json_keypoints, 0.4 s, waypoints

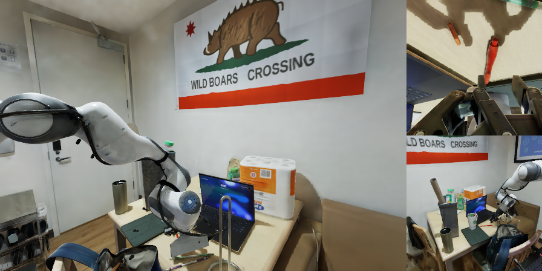R 640 -82 64, 31 57 -76, -88 48 0, 38. Camera 211 -619 582, 75 66 -12, 66 -75 -2
{"arm": {"points": [602.5, -150.2, 154.6, 665.3, -95.6, 63.5, 614.5, -67.6, 63.6]}}

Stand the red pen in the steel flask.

{"arm": {"points": [607.7, -150.5, 103.4, 669.3, -97.3, 10.6, 619.1, -69.5, 11.0]}}
